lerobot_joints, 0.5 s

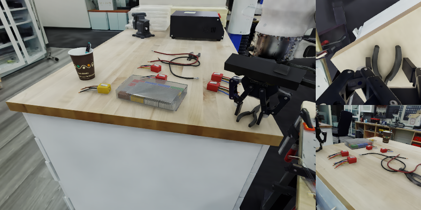R joints 10 -16 22 -166 11 151 119, 303 166 16, 0 0 -100, 99 -14 0, 53. Camera 279 625 312, 48 -68 -56, -82 -58 0
{"j1.pos": 9.6, "j2.pos": -16.3, "j3.pos": 22.1, "j4.pos": -165.7, "j5.pos": 11.2, "j6.pos": 150.6, "j7.pos": 118.5, "grip.pos": 60}

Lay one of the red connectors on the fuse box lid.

{"j1.pos": 10.3, "j2.pos": -21.7, "j3.pos": 18.0, "j4.pos": -163.4, "j5.pos": 10.4, "j6.pos": 142.9, "j7.pos": 109.5, "grip.pos": 70}
